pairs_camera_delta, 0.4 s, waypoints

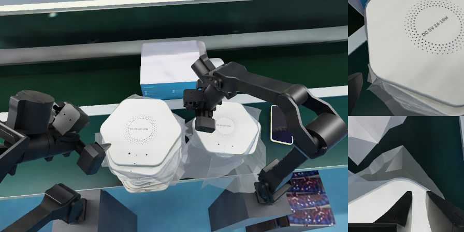R 84 -6 792, -27 43 86, 6 -89 46, 11. L -200 50 569, 45 -5 89, 75 57 -34, 86. Camera 764, 0 -50 -86

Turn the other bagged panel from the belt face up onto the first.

R: position x=-17 y=-8 z=+14 rotation rx=-2.3 ry=-0.5 rz=+3.3 grip=-11 | L: position x=+0 y=+0 z=+0 rotation rx=+0.2 ry=+0.0 rz=+0.1
